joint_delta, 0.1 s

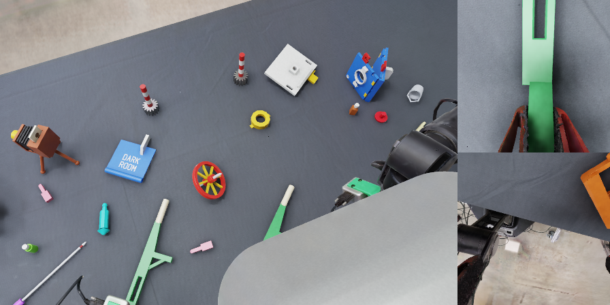R joints 26 125 -23 -1 -88 89, 151 -228 152, -29 4 -96, 21 -97 -10, 95. L joints 9 102 -32 60 63 -41, 195 314 25, 20 -16 -97, -65 -76 -1, 18. Camera 169 79 783, 37 -16 -91, -40 -92 0

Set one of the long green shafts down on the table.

R518494484518540485491 L487493516489514499482
